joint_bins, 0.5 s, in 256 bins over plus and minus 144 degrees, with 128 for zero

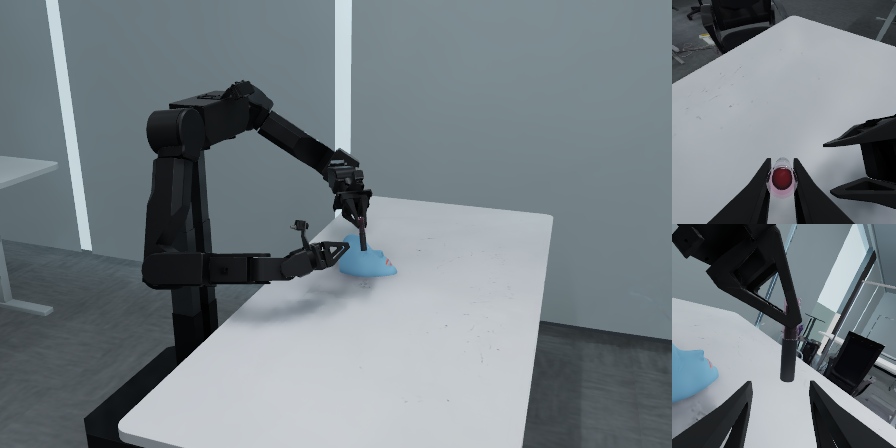R joints -7 24 8 -92 -1 35 -21, 452 -155 162, 66 73 18, 63 -67 39, 44. L joints 54 -16 -70 96 53 18 -42, 489 -104 215, 52 -69 -50, -80 -60 0, 16. Camera 977 -1675 814, -31 88 -34, 94 34 0

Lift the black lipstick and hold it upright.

126 126 129 129 129 127 129 113 125 126 130 130 127 127 129 25
